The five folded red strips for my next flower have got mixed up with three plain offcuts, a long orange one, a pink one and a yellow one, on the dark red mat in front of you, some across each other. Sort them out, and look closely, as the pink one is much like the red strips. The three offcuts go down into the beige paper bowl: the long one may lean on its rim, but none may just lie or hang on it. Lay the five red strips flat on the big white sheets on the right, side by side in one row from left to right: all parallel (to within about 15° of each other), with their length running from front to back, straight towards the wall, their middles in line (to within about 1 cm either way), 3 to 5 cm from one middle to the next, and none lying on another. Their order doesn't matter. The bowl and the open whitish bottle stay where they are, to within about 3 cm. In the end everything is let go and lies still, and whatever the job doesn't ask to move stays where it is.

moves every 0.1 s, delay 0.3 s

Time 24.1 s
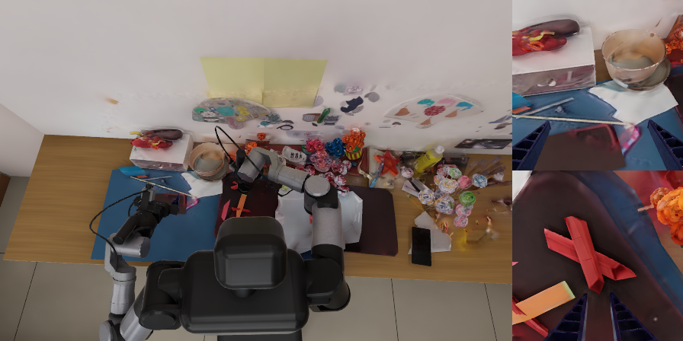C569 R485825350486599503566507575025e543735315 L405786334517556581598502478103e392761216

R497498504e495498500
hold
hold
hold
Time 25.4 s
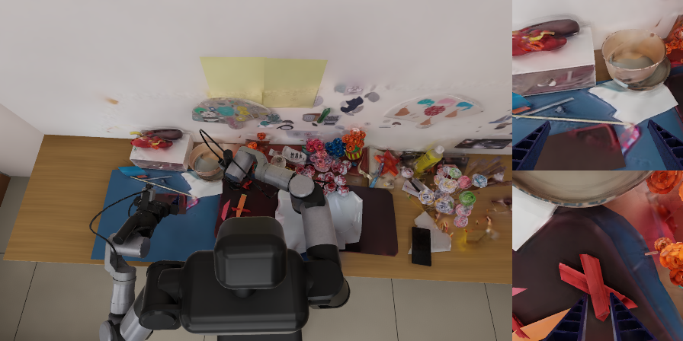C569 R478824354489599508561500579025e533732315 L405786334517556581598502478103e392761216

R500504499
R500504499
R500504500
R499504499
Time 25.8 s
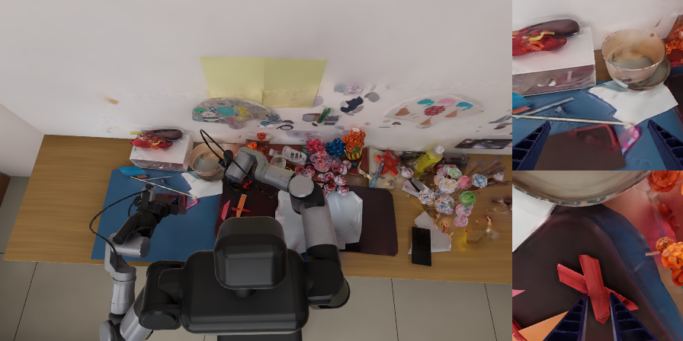C569 R478825354489599508561500579025e533733314 L405786334517556581598502478103e392761216

R499504499
R499505499
R500505500
R500500500
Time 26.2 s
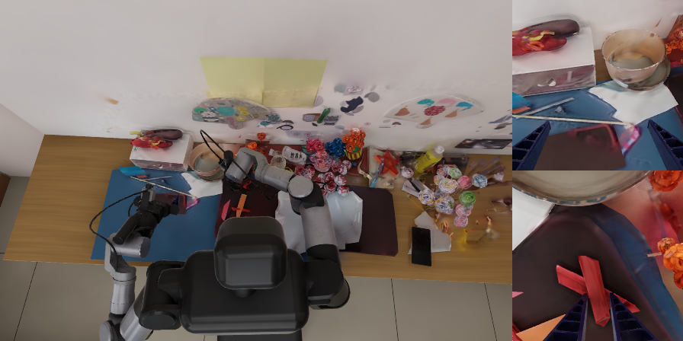C569 R478826354489599509561500579025e532733314 L405786334517556581598502478103e392761216

R500500500
hold
hold
R500501500500500500494
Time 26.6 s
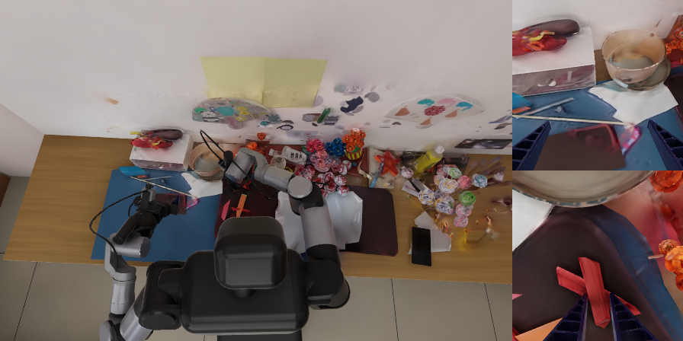C569 R478827354488599509561500579025e532734314 L405786334517556581598502478103e392761216

R500502500500500500493
R500502499500500500486
R499502499500500500489
R500496498500500500491
R500490498500500500491
R511470494500506500491
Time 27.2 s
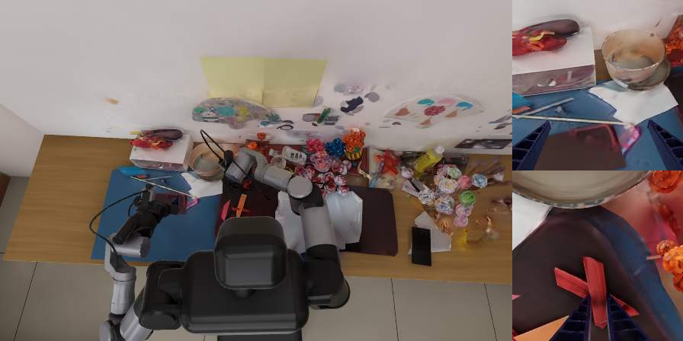C569 R478827354488599509561500579017e532733314 L405786334517556581598502478103e392761216

R521454490500513500490
R514468494500508500490
R501489496
R499499498
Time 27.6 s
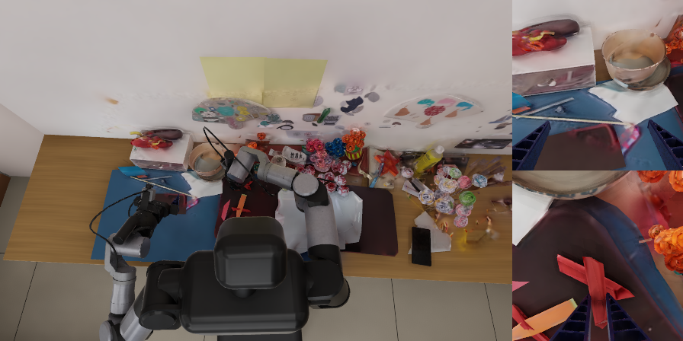C569 R482819352490599509568500574017e537730316 L405786334517556581598502478103e392761216

hold
hold
hold
R502501499500501501490e505501500
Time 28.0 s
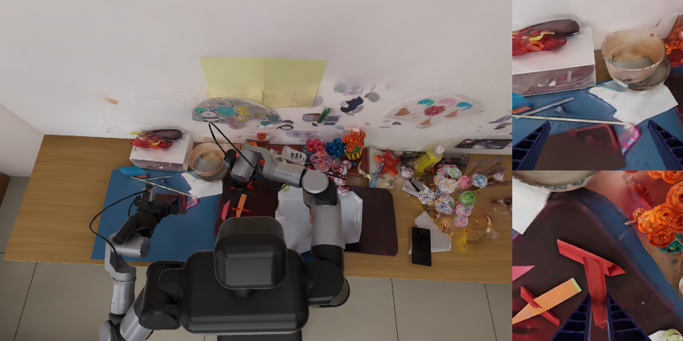C569 R484814351490599509570500571017e543726317 L405786334517556581598502478103e392761216

R511505495499505502490e515506499
R523511490497510502490e528512497
R535516485496514502490e538517494
R543517480495517502490e547520489
R552518476495520502490e555521482
R556516473497522501490e559519475
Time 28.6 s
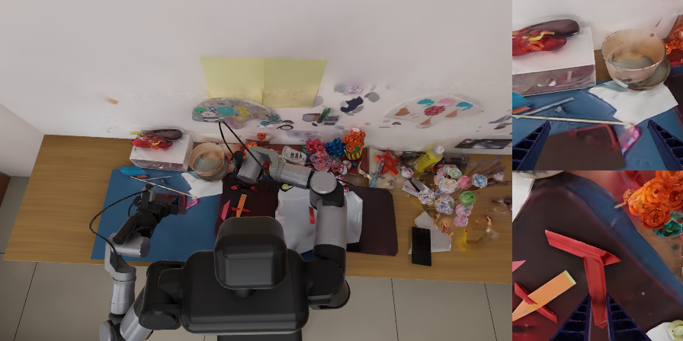C569 R490816348489599509577503563017e551729315 L405786334517556581598502478103e392761216

R560513469498523500490e559515469
R560508466499522499490e557510464
R559504466501521498490e553504461
R554501467502519498490e546499461
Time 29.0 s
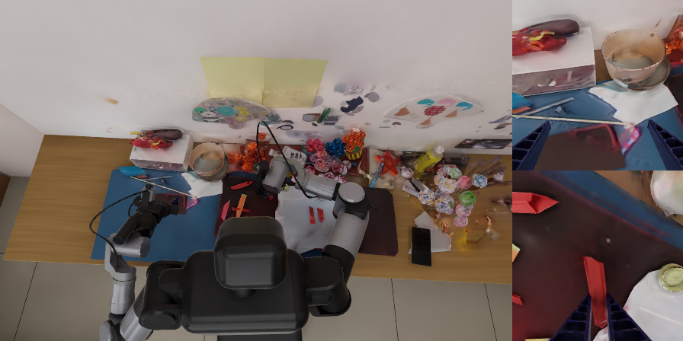C569 R512822339490599508593507536017e572736307 L405786334517556581598502478103e392761216

R548498468502516497490e538495464
R539496472502513497490e529493470
R528496478501509497490e520493478
R517497487501505498490e511495487
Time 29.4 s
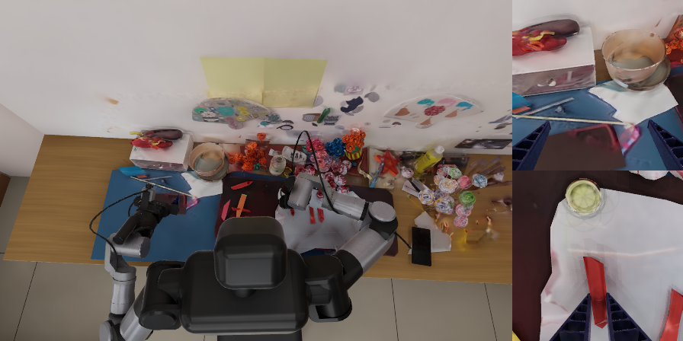C569 R535824326496599512600503506017e592737292 L405786334517556581598502478103e392761216

R506499495e505498494
hold
hold
hold
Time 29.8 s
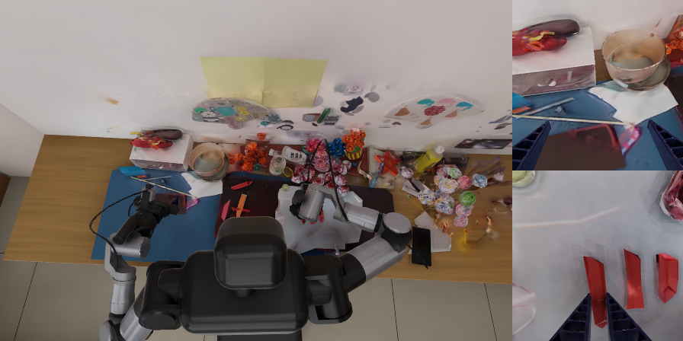C569 R546822318501599514600500495017e600735283 L405786334517556581598502478103e392761216

hold
R499506499
R499512499499501501490
R499510498
R501508499
R500509499
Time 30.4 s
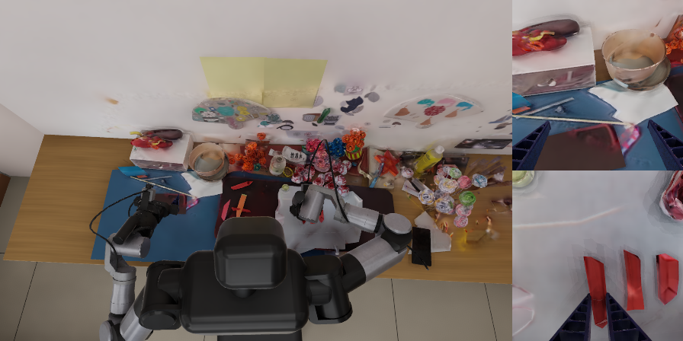C569 R545823318501599515600500494017e600735283 L405786334517556581598502478103e392761216

R500507498500500499514
R500503499500500500509
R500501499499500500506
hold
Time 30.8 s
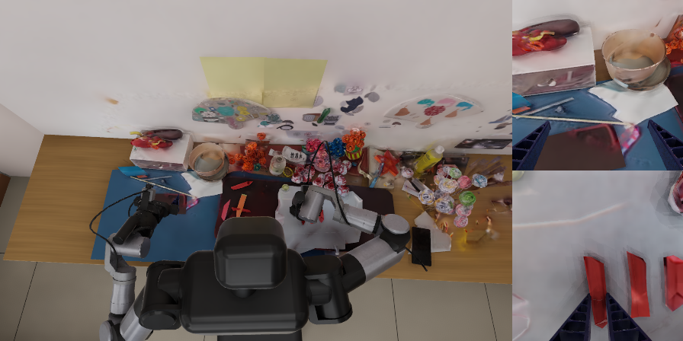C569 R545827318500599514600501493018e599737283 L405786334517556581598502478103e392761216

hold
hold
R500494500
R500489500
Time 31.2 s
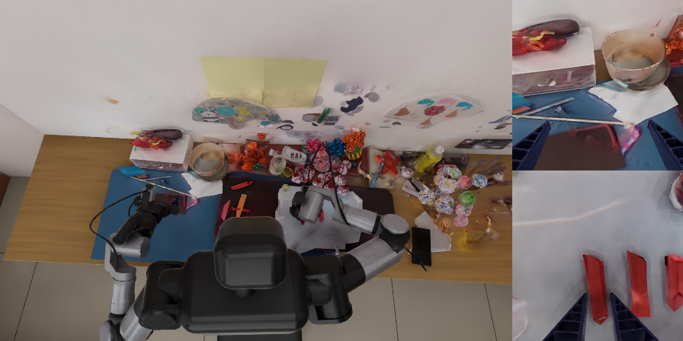C569 R545827318501599513600500493026e599737283 L405786334517556581598502478103e392761216

R492476505500506501504
R484466509500513501500
R478461513500515502500
R478461512499515502500
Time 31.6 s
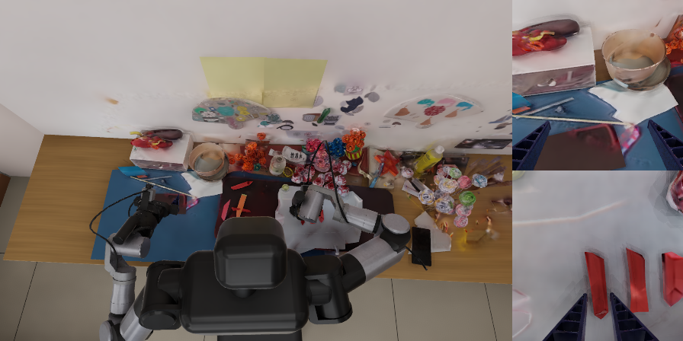C569 R545824318501599512600500491026e599736284 L405786334517556581598502478103e392761216

R487476509500509501500
R495492505
hold
hold
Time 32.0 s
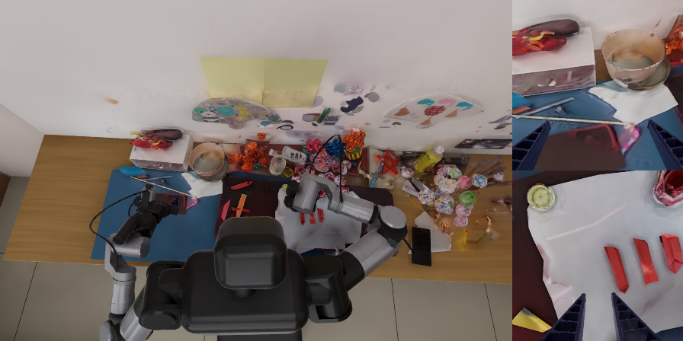C569 R538810322501599511596502471029e595734290 L405786334517556581598502478103e392761216

R499501501e499501501
R493504503499503501500e495503504
R486507506497507503500e490504509
R478510508495509504500e484506513
R473512511495511504500e478507517
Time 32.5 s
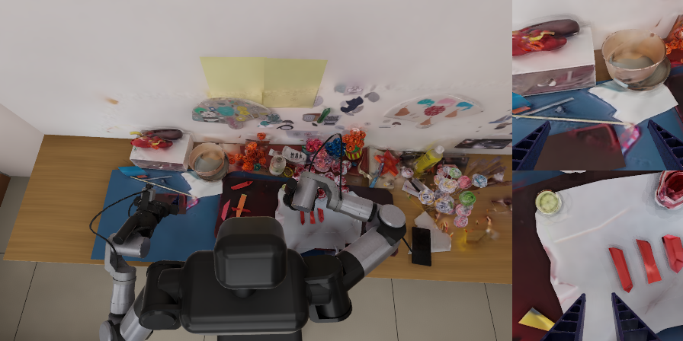C569 R537809323501599511595502469029e594734291 L405786334517556581598502478103e392761216

R467513513494514504500e473507520
R463515514493516503500e468506522
R459515515493516502500e463505523
R458515516494517501500e460503522
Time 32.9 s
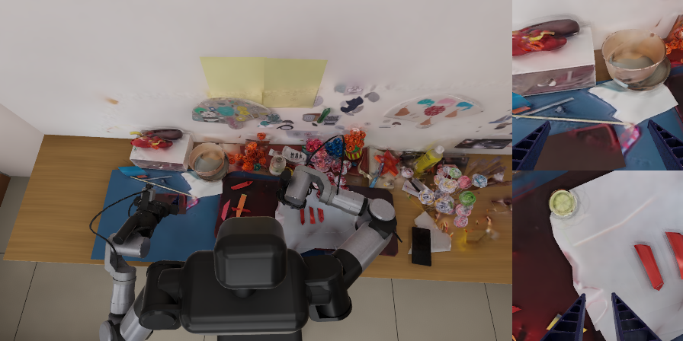C569 R527813326496600505590505456029e587737297 L405786334517556581598502478103e392761216

R458514517495518501500e458500520
R459513518495518499500e455497518
R460512519496518498500e452495517
R462510520499518497500e452493513
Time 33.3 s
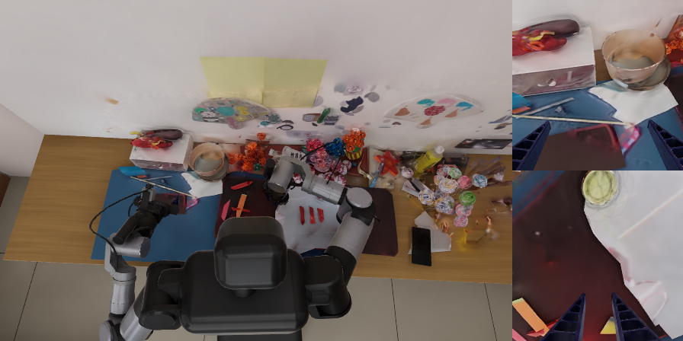C569 R510819333493600497576503435029e572738306 L405786334517556581598502478103e392761216

R467508521501517496500e454492509
R469505521502516496500e455491506
R473502522503515497500e458490503
R476500522504514497500e463491501
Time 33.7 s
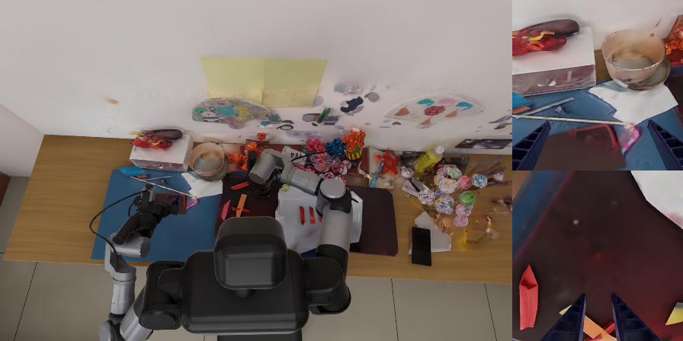C569 R493824340494600494556498417029e554737313 L405786334517556581598502478103e392761216

R481499521504512497500e468492499
R484498517504509498500e474493498
R490497514504507499500e483494498
R494498508502504500500e490497499
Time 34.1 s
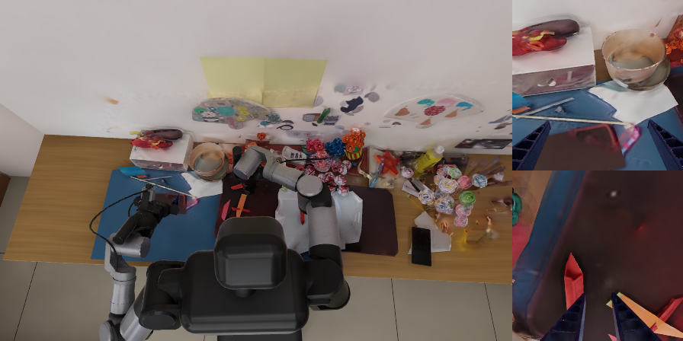C569 R482825348498600499538500407029e538733315 L405786334517556581598502478103e392761216

R498499504e495499499
hold
hold
hold
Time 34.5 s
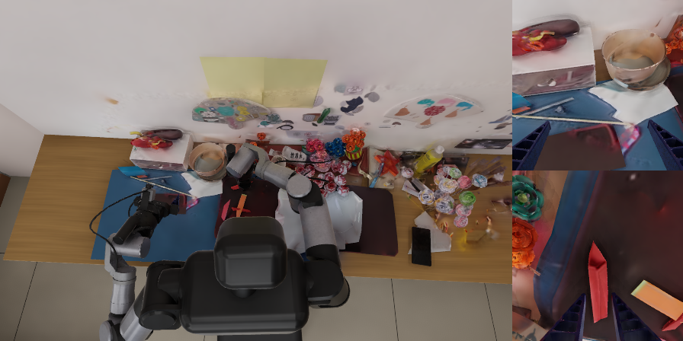C569 R478824353499600502530503405029e531731314 L405786334517556581598502478103e392761216

hold
R500501500
R500503499
R501504499
R501504499
R502504499
R502505499500499499500
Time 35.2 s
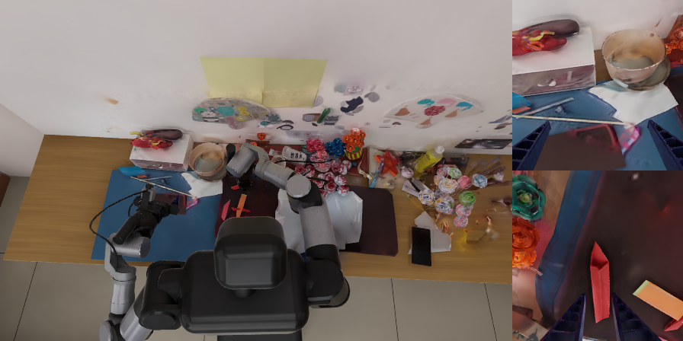C569 R478824353499600503530503405029e531731314 L405786334517556581598502478103e392761216

R502505499
R501504499
R502504500
R501504500
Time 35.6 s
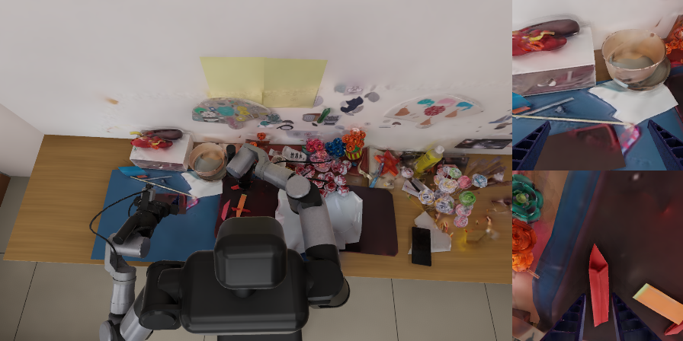C569 R478825353499600503530503405029e530732314 L405786334517556581598502478103e392761216

R501504500
R501504500
R501505499
R501505499
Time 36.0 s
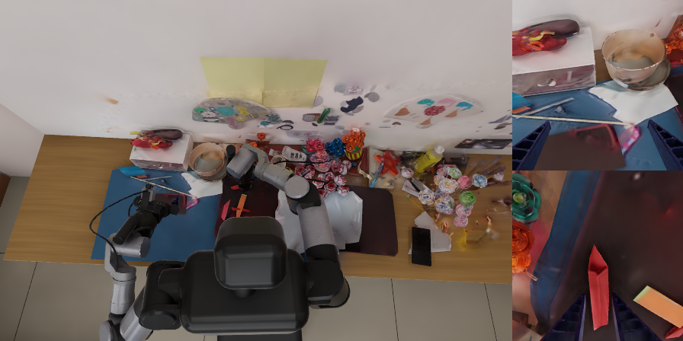C569 R478826353499600503531503405029e530733314 L405786334517556581598502478103e392761216

R501505499
R500500500
hold
hold
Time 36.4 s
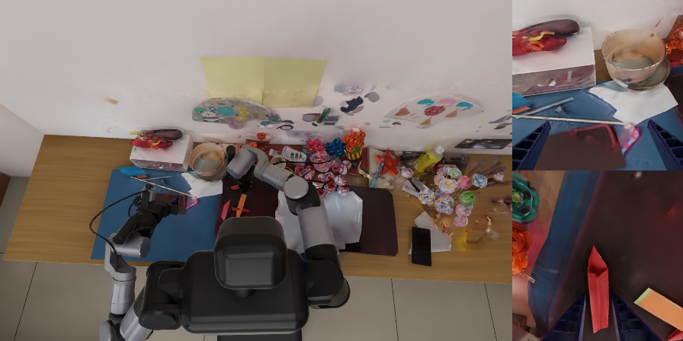C569 R478827353499600503531503405030e529733314 L405786334517556581598502478103e392761216

hold
R500501500500500500493
R500502500500500500493
R500502500500500500483
R501502500500500500486
R501496500500500500489
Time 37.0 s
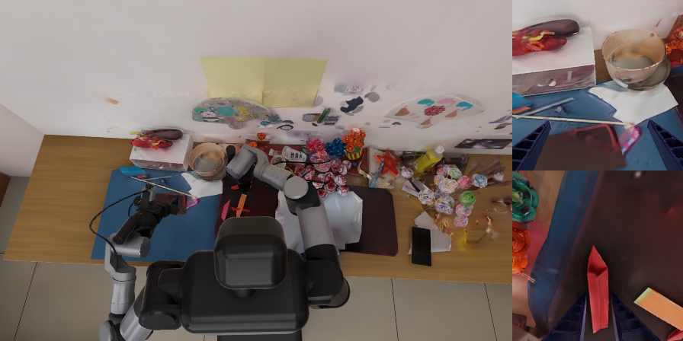C569 R478827353499600502531502405026e529733313 L405786334517556581598502478103e392761216

R501490500500500500490
R509476497500493500490
R515465492500486500490
R519461490500483500490
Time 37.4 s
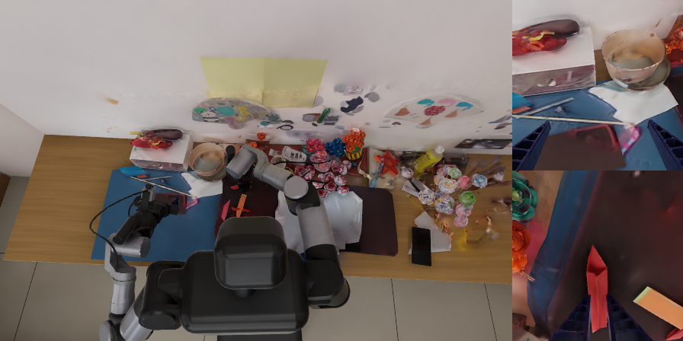C569 R478827353500600502531502405018e530732314 L405786334517556581598502478103e392761216

R517461487500483500490
R510476493500490500490
R501492497500497501490
hold
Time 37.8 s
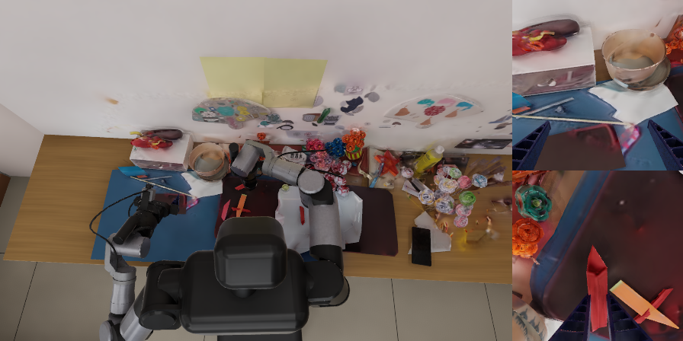C569 R485813349500600502548502412018e540725317 L405786334517556581598502478103e392761216

hold
hold
hold
hold
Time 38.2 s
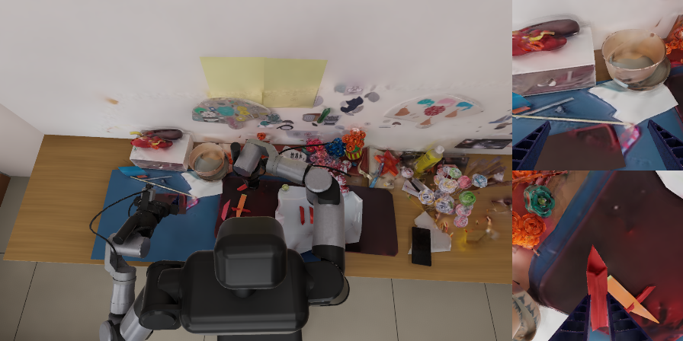C569 R486809348499600502553502415018e544722317 L405786334517556581598502478103e392761216

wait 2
R504501500500498500490e503500500
R514504500501492499490e511499500
R529509499503485498490e523499499
R542514496503478497490e533499498
R552518489502473496490e540498495
R557519481501470496490e545497492
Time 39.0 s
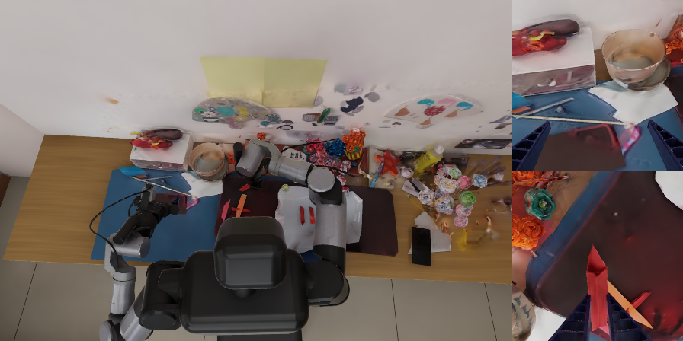C569 R490810348499600503559503419018e548722317 L405786334517556581598502478103e392761216

R559519471499468496490e548496488
R557518463498468497490e547495484
R553516457496469499490e544494482
R545512455495472500490e539493481
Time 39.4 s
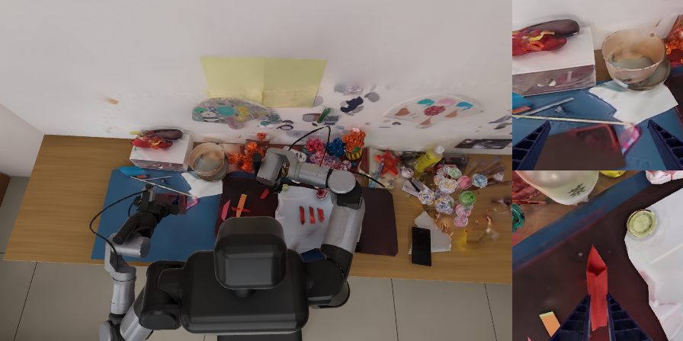C569 R511817343502600507586502449018e564721314 L405786334517556581598502478103e392761216

R536508458496477500490e532494482
R525505465496482501490e523495486
R515503477497489501490e513497491
R506502490499497500490e505499497
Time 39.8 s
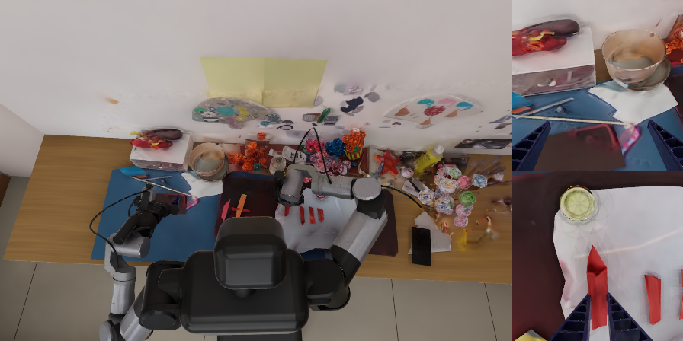C569 R531822326501600503599499490018e581718307 L405786334517556581598502478103e392761216

R501501497
hold
hold
hold
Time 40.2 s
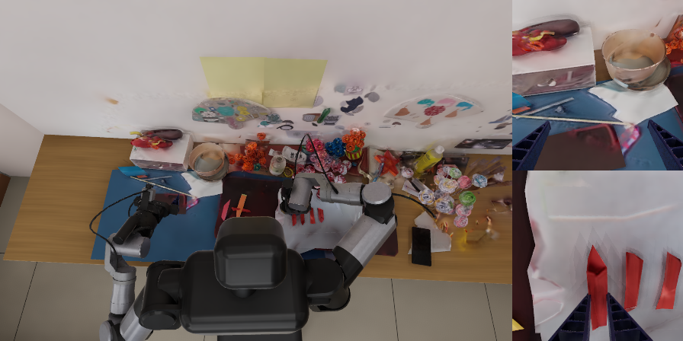C569 R536823319500600500600500502018e586717303 L405786334517556581598502478103e392761216

R500505500
R500510500500499499490
R501510500
R501508500
R501505501500500500514
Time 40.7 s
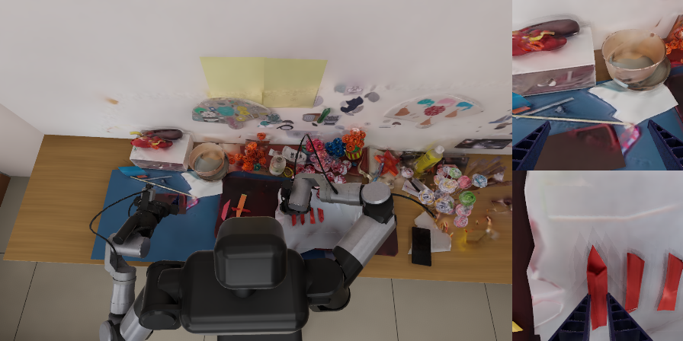C569 R535824318500600500600500503018e586718303 L405786334517556581598502478103e392761216

R500502500500500500510
R500501500500500500507
hold
hold
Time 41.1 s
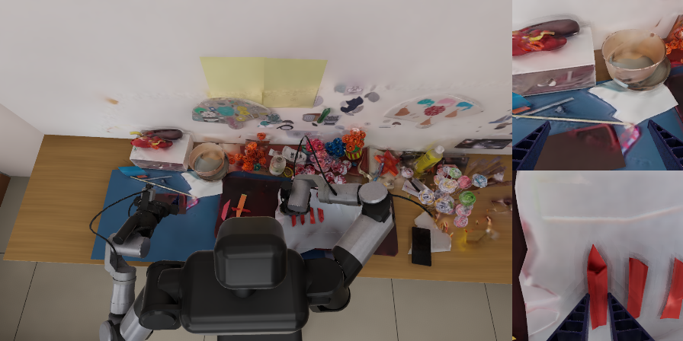C569 R536827318500600500600500503024e585719304 L405786334517556581598502478103e392761216

hold
R500495500
R500489500
R510473505
R520461508
R524455511
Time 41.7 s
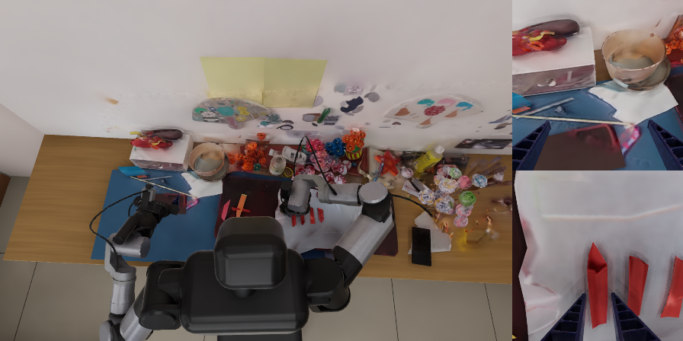C569 R536826318501600500600499503028e586718303 L405786334517556581598502478103e392761216

R522455510
R523455511
R523456510
R513474507
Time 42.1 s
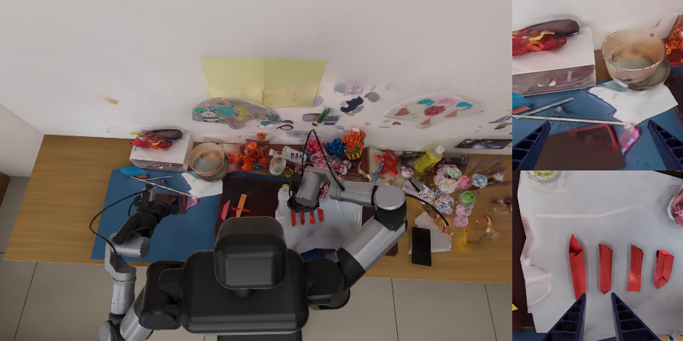C569 R542814319501600499600499503028e591710299 L405786334517556581598502478103e392761216

R503491504
hold
hold
L503502501499500499500e500501502
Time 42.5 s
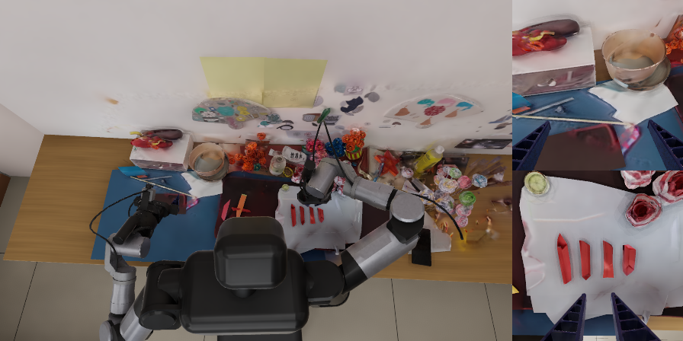C569 R551799323501600500600499503028e597701291 L405786334517556581598502478103e392762216

L513509504497501495500e500505509
L528518508494502490500e499511519
L543525511490503485500e499515530
L556529512487505484500e500517539
L567532511483508484500e501518548
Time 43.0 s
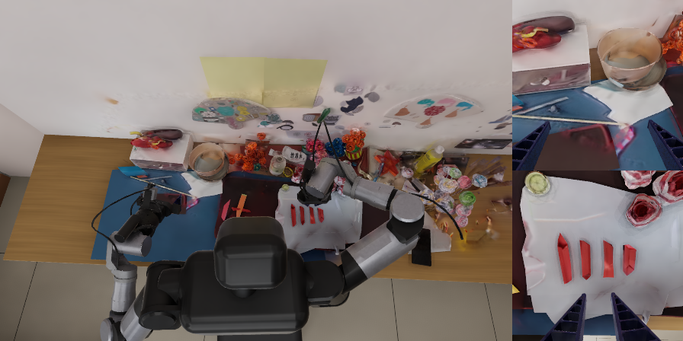C569 R551798323500600500600500503028e597701291 L409788335521558579597496477103e392763219

L576533506480509485500e503516555
L579531499478510489500e506512559
L576531490476512495500e508507562
L567529484476512501500e510501565
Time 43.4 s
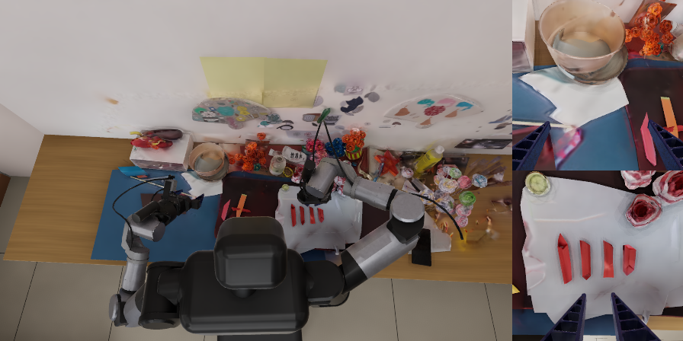C569 R551798323500600500600500503028e597701291 L433801338540567562592469474103e393769235

L554528480476511507500e512495564
L537526479479509514500e514490561
L519522481482507519500e515485557
L504518485486506522500e515482551
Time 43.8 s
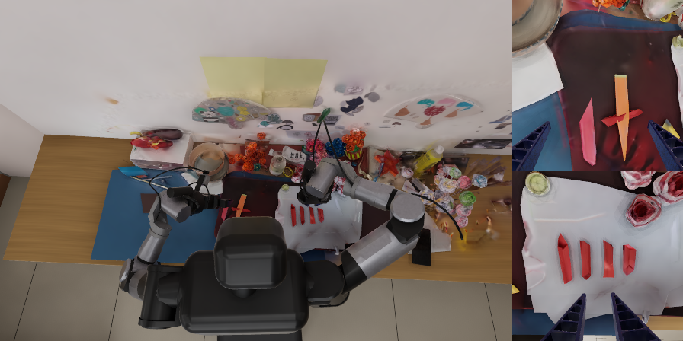C569 R551798323500600500600500503028e597701291 L461813332549582529587457475103e397771259

L491513491490503523500e515480544
L484509497494501522500e513481536
L481505501496500520500e512483528
L483501503498500515500e509486521
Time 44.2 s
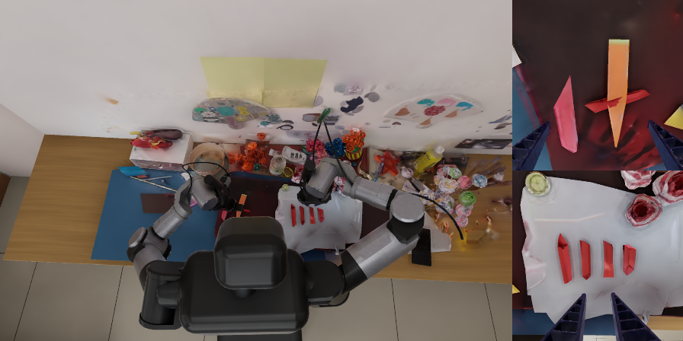C569 R551798323500600500600500503028e597701291 L467822324526597504594476476103e403765281

L489500503500500509500e505491512
L495500501500500504500e502496505
L498500500
hold
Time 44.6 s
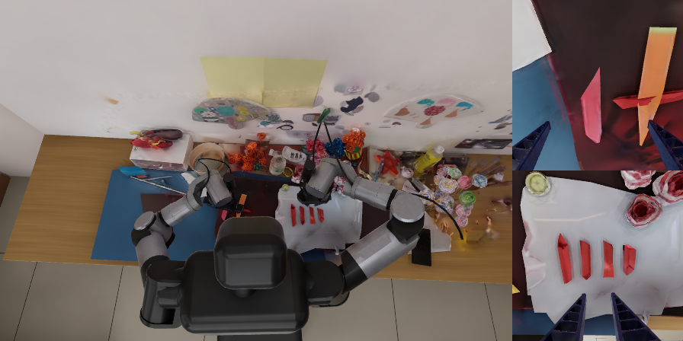C569 R551798323500600500600500503028e597701291 L461824325502600500597498477103e408759292

hold
hold
L499502501500499500460
L499503502500499499460
L499504502500499499460e493489505
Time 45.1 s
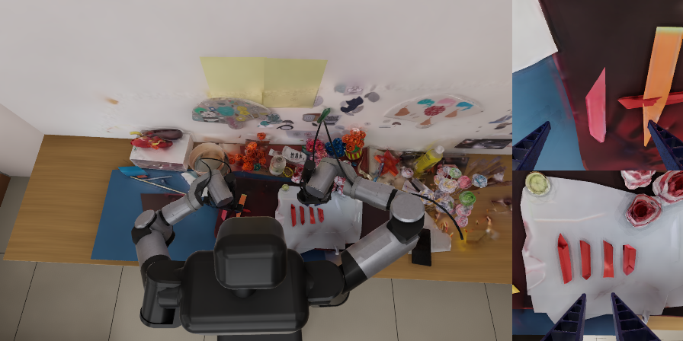C569 R551798323500600500600500503028e597701291 L460824325499600500597501477103e408759293

L498504501500499499460e491486508
L498503502500500500472
L499503502500499500488
L500503501
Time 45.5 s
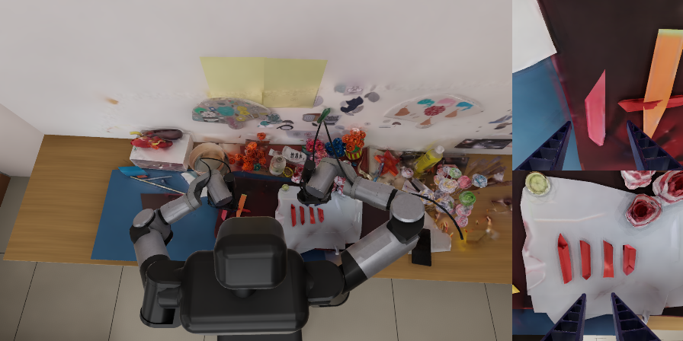C569 R551798323500600500600500503028e597701291 L460825325501600500598499478052e407757293

L500504500e496490506
L500504500e495488507
L498503502
L500503500
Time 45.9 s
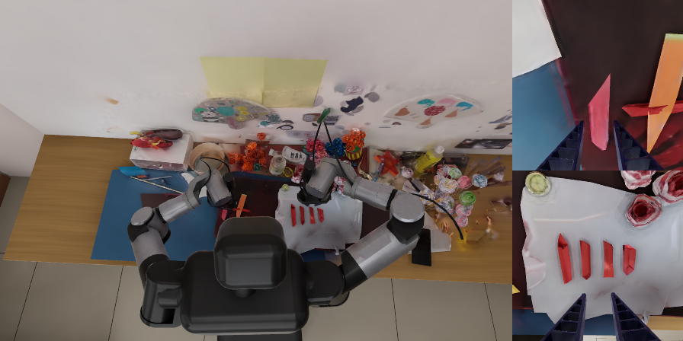C569 R551798323500600500600500503028e597701291 L460826326501600500598499479032e405755294

L500503500
L500503500e498494503
L501504499e498493504
L500500500
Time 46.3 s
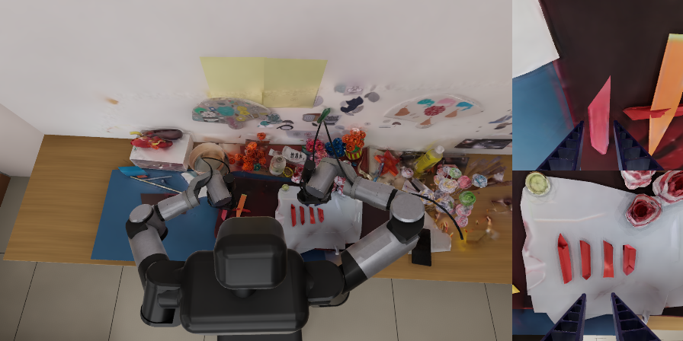C569 R551798323500600500600500503028e597701291 L459827326501600500598499479032e405752296

hold
hold
hold
L500501500500500500492
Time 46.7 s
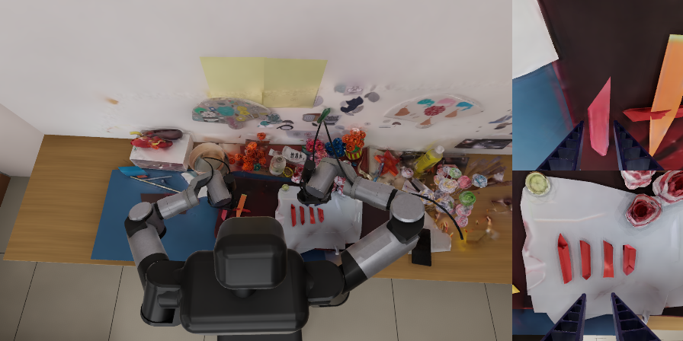C569 R551798323500600500600500503028e597701291 L459827326500600500598500479032e404750297

L500502500500500500492
L500502500500500500480
L500502499500500500483
L501496499500500500488
L501490499500500500493
